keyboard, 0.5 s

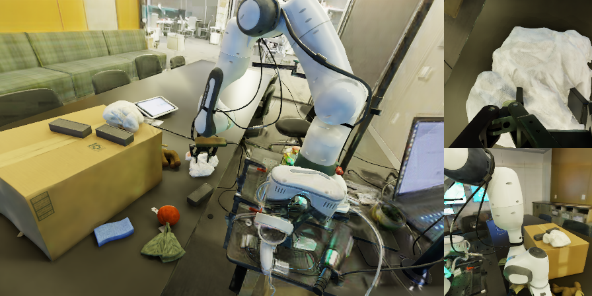R -7 635 886, 0 100 0, -97 0 -23, 50. Camera 691, 8 52 85, 99 -15 0

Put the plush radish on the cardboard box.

> r12
